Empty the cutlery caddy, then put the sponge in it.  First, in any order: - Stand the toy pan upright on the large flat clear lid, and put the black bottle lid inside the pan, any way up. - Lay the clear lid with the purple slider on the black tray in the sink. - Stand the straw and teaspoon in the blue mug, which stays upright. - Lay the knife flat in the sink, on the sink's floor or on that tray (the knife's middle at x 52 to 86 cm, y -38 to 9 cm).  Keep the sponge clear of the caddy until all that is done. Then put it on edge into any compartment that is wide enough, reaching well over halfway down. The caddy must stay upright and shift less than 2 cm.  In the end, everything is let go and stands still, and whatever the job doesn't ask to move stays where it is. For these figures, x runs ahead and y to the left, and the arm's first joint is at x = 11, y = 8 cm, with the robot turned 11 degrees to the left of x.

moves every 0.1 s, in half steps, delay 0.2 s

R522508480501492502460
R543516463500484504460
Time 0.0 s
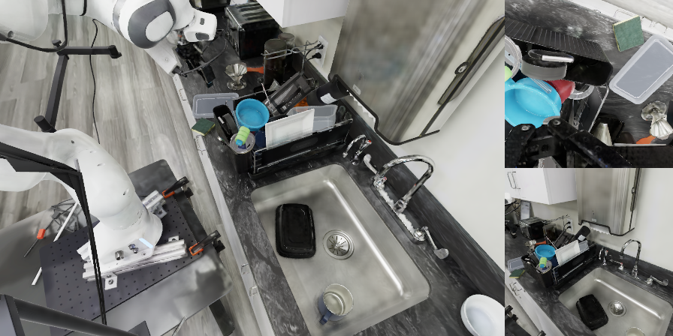C553 R463627435509596527435486574088e389542321

R562522446500476506462
R570526439499472509472
R569526437499470509482
R565526438499470509491
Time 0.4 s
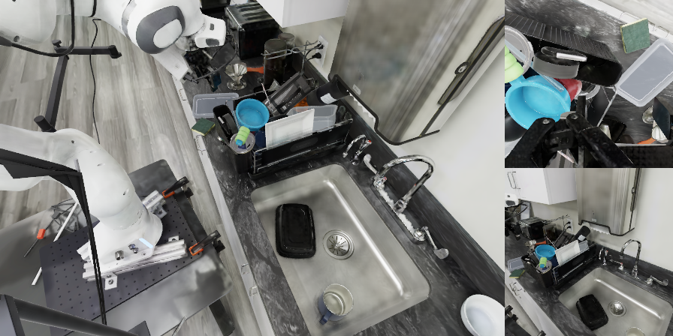C553 R471630429505596528429484569057e392541321

R565524438499470509500
R565522438498468510500
R568520439498468510500
R569530443498468510500
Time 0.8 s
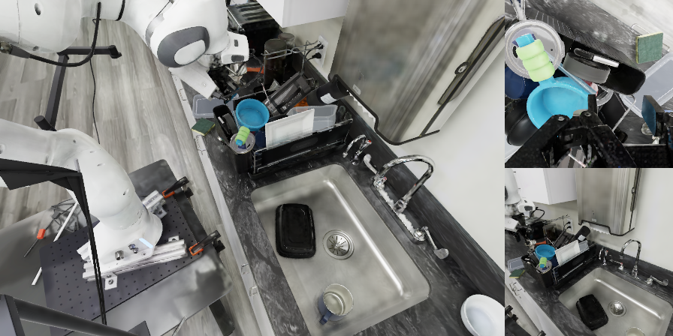C553 R480635419497596529421480558048e398540321

R571540447498466510500
R566546451497466508500
R549536467496474506500
R535536479496478506500
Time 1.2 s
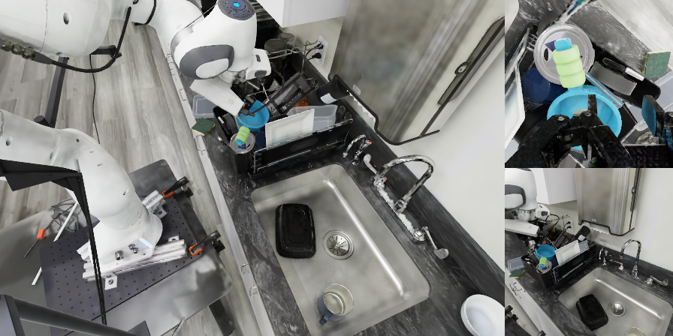C553 R489640410489595528414476546048e404538325

R524534490498480505500
R518534492499480507500
R517530495500482506500
R514524498502486506500
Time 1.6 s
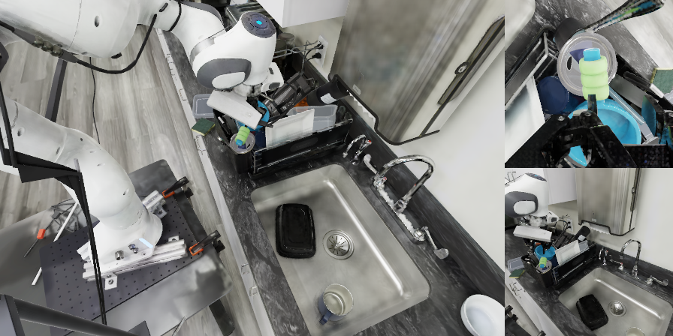C553 R493647407484596525411476538048e411537329

R512516504502488506500
R511512506502490506500
R509510507504490505500
R509510507504490505500
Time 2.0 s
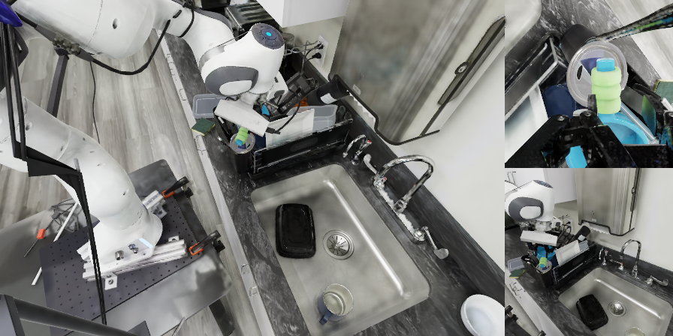C553 R495652405482596523410474534048e415537333

R507506506503492503500
R508502508503494503500
R506500508503494503500
R506496508503496503500
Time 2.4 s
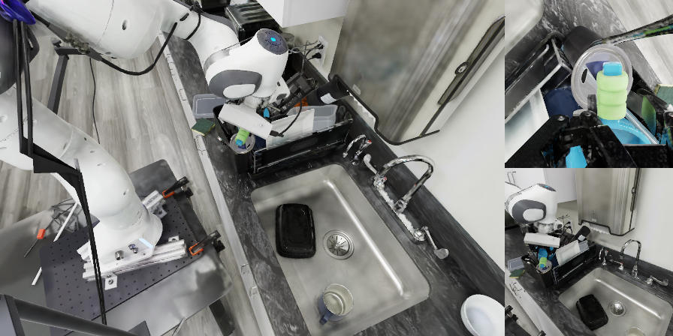C553 R495654405480595522409473531048e417537335

R504496509
R504494509
R504492509
R504492509
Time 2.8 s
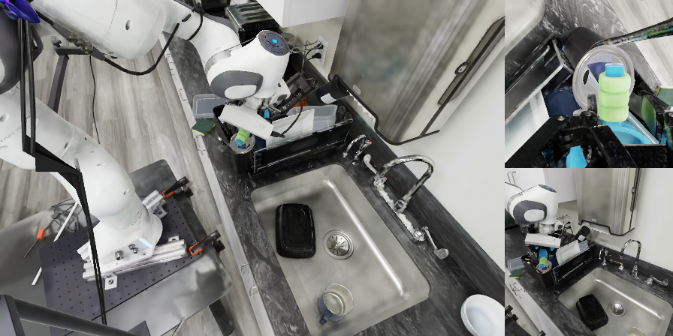C553 R495655405480595522409473531048e417537335

R504492509
R503494507
R502496504
hold
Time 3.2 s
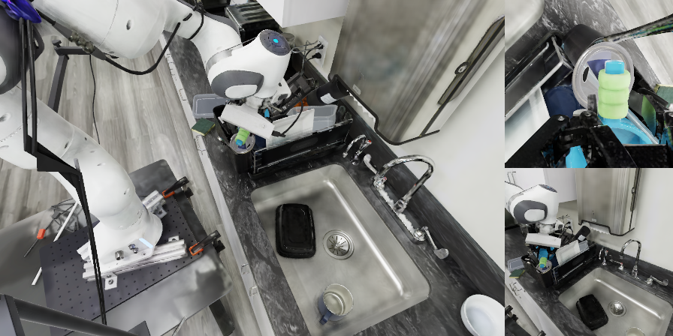C553 R496654405479595523409472530048e418537336

hold
hold
hold
hold
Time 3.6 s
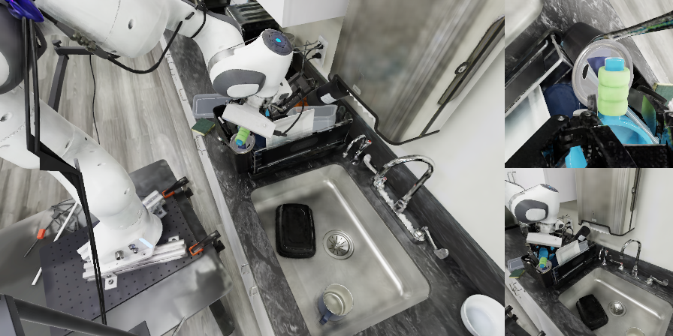C553 R496654406478595523409472529048e419537336

R495514504
R492526508
R492536508
R492538508
R496536506
R500534504502502495500
R500530504501502493500
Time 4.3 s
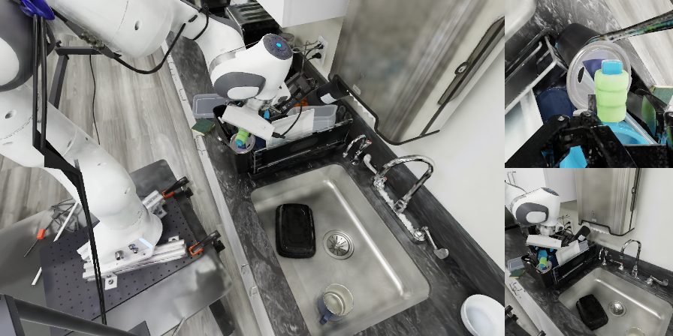C553 R494658407475594523409469529048e420537338

R499528503501502493500
R499528503501502493500
R499524503501502493500
R501518502501502493500
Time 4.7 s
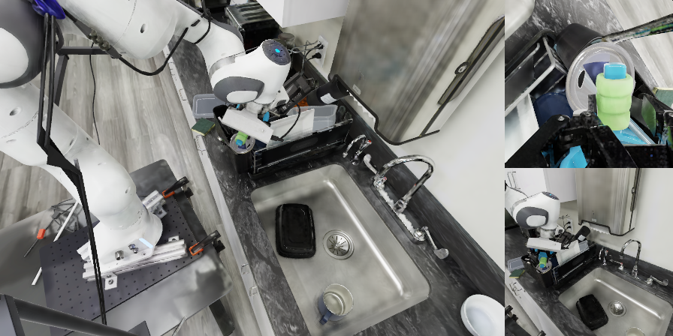C553 R494660408476594523409469529048e421537340

R503514501501502493500
R503510501501502493500
R503510501501502493500
R500508500
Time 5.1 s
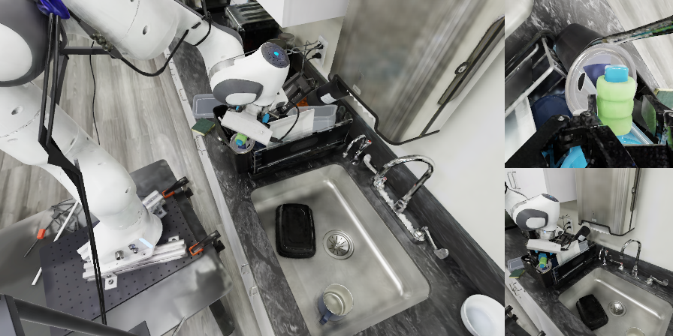C553 R494662408476594523409470529048e422537340

hold
hold
R498496501
R500494500
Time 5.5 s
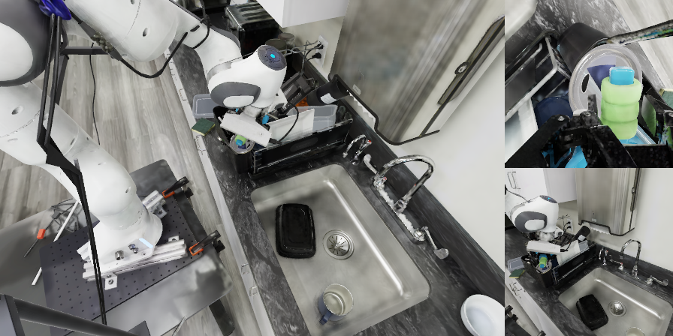C553 R494663408478595523409472529048e422537340

R500494500
R499496498
R499496498
hold
R499498498501502502460
